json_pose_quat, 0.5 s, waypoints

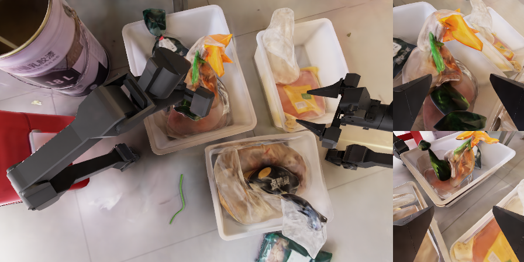R 153 -128 287, 32 69 -65, 91 -42 1, 86. L 211 190 282, 47 -53 -71, -50 -82 28, 86. Camera 38 197 723, 11 -4 -99, 0 -100 4
{"right": {"position": [0.153, -0.128, 0.287], "rotation": [0.225, -0.762, -0.492, -0.356], "gripper": 0.086}, "left": {"position": [0.211, 0.190, 0.282], "rotation": [0.224, 0.902, -0.201, 0.311], "gripper": 0.086}}

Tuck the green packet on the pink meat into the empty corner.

{"right": {"position": [0.152, -0.128, 0.287]}, "left": {"position": [0.179, 0.191, 0.280], "rotation": [0.252, 0.942, 0.065, 0.212]}}
